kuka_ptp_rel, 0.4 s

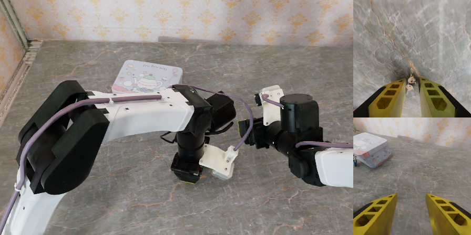R joints 19 88 34 21 -2 -2, 382 -165 87, 78 31 -55, 37 -93 0, 51. L joints -46 127 95 -57 2 53, 276 -15 12, -1 -3 -100, -98 21 0, 22. Camera -98 -19 697, 62 6 -78, 7 -100 -2

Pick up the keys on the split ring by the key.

R: GRIP(50.5)
L: PTP_REL {A1 0.01, A2 0.03, A3 0.01, A4 -0.02, A5 0.00, A6 -0.09}
L: GRIP(11.3)
